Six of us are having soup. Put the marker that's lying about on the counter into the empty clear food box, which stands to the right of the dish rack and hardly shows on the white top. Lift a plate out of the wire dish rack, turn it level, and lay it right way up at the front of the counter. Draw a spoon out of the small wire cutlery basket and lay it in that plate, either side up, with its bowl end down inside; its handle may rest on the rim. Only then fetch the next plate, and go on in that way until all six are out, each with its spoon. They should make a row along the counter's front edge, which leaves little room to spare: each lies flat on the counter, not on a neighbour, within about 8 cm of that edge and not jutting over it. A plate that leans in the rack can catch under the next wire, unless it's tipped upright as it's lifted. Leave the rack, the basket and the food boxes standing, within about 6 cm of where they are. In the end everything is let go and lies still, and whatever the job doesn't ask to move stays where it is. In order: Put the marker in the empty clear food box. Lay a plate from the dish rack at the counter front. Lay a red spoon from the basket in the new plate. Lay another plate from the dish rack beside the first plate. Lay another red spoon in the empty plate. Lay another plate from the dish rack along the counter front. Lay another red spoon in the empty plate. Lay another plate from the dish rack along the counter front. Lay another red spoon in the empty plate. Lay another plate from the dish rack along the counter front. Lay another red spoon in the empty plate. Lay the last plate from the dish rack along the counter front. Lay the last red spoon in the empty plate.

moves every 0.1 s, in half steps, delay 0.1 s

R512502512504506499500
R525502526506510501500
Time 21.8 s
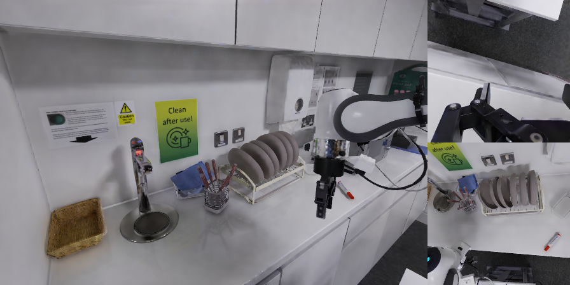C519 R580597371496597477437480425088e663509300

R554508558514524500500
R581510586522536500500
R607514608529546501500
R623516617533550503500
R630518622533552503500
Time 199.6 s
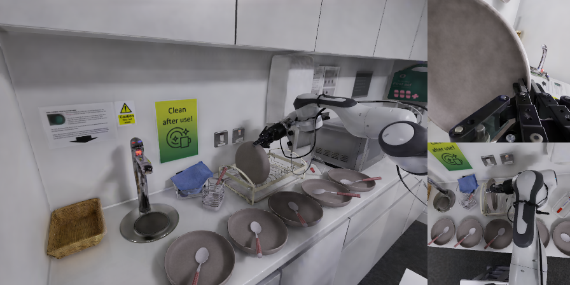C519 R549580470417530453487408464008e646554390

R505470515481496534492
R488464498489496520492
R478462488492494513492
R479448485493494509492
R484440487493496507492
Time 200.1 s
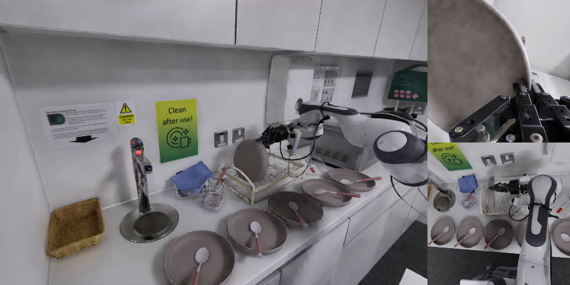C519 R550577473414515451501405470008e647562394

R499414492495498505492
R513392496494498503492
R524394500
R528404499
R520438501
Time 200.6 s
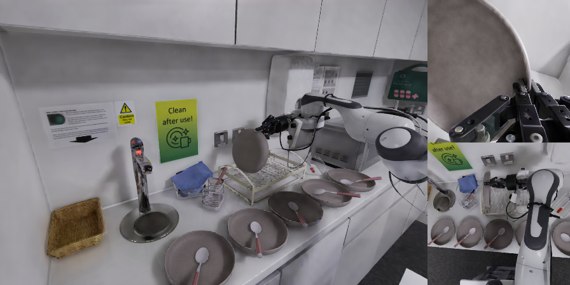C519 R549562471414513450503404471008e646559393

R512466500494496501492
R506486499494496503492
R504494499494496503492
R506496501494496503492
R507496503494498503492
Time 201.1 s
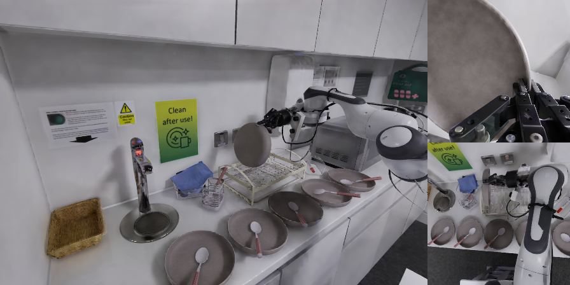C519 R550556471414513450502404470008e645558392

R507496507
R508494511
R510492511
R508490509
R505492505
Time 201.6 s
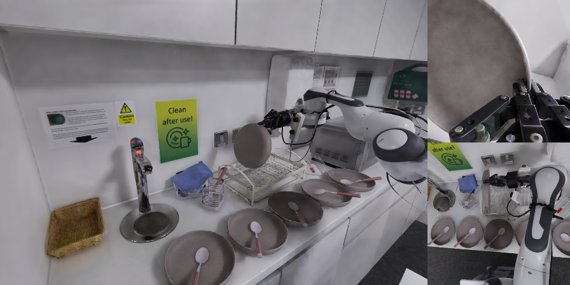C519 R551557471415511449504404473008e644560393

R502494502
R498498498
R498502498
hold
hold
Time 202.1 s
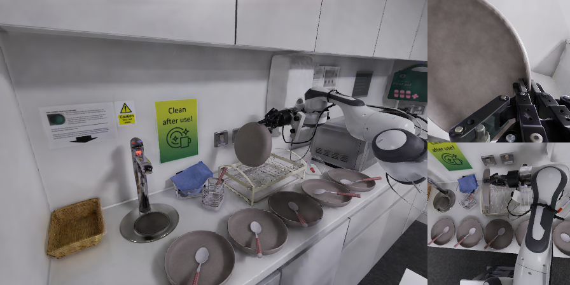C519 R551556472415511449504404473008e644560393

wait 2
R499490482
R498480464502498500492
R490462418510494498492
R484450379520492497492
R467460339533488492492
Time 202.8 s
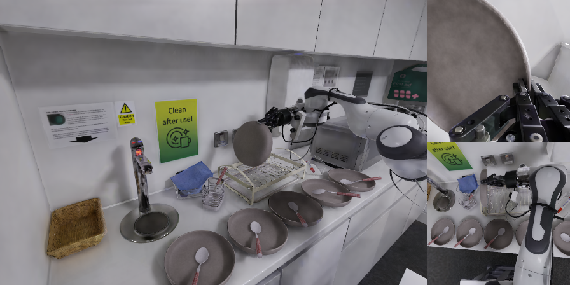C519 R550552467416509447507404473008e646555391

R452482311542484487492
R436520298550482484492
R425550298556480484492
R421576306560478486492
R423588316565476487492
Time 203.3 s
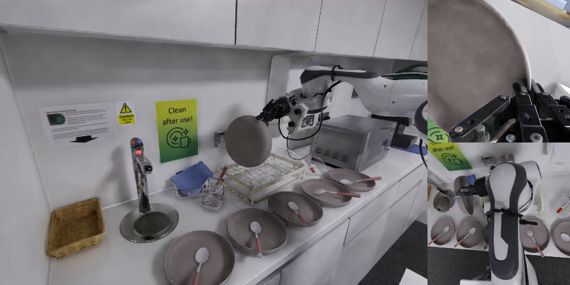C519 R539544435425524438512413452008e650531374

R422598326567474487492
R424604334571474488492e437410354
R425610342573472488492e431422353
R424614350577472487492
R421614355577470487492
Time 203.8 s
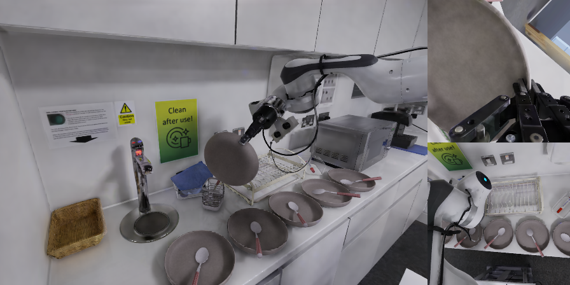C519 R521556403438547437521433429008e641516355

R420616359579468489492
R421618365579466489492
R422618371580464491492
R421618377580464491492
R419616382578462493492
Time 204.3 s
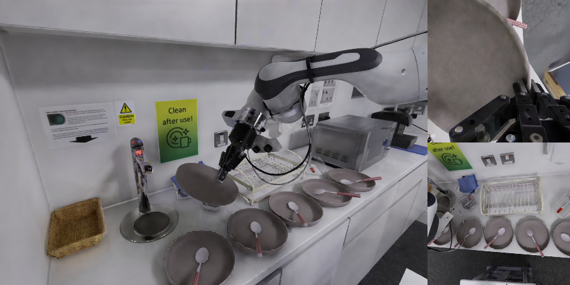C519 R503574375453574452534465413008e631510338

R416614384576460493492
R412608385572460494492
R401604381566460497492
R390602378560458498492
R386604377559458498492
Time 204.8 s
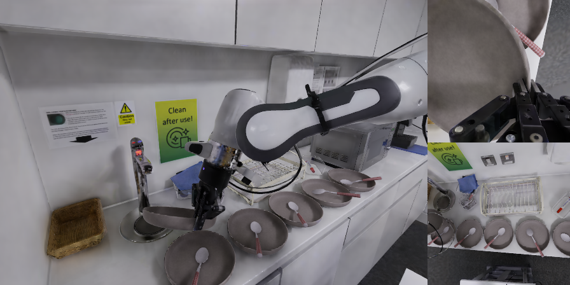C519 R489593351468593483553503415008e623512334

R380604376557458499492e377564529
R376600377555458501492
R374596379555460501492
R395598404545466501492
R419602428536474500492
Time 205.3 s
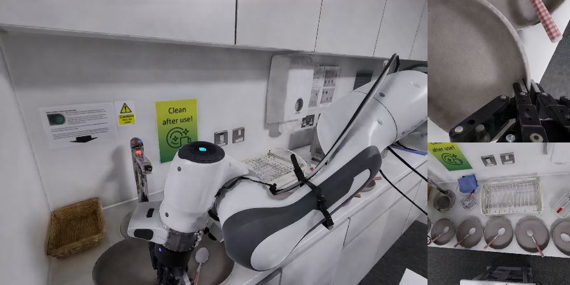C519 R472614328472595511571528436008e604521337

R446596467522482500492
R466588490514488502492
R476564502509492503492
R480542499505492505492
R480524491503492508492
